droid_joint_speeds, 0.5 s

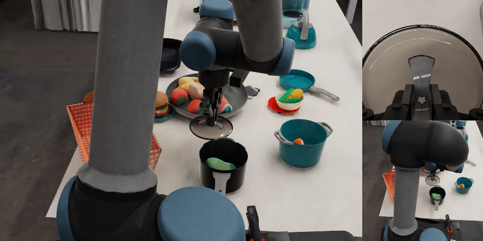R joints -188 -68 117 -138 -90 92, 528 59 92, 0 0 -100, -98 18 1, 12. Camera -405 -55 737, 80 17 -57, 20 -98 0

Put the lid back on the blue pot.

[-0.46, -0.05, -0.05, 0.10, 0.00, -0.46, 1.00]
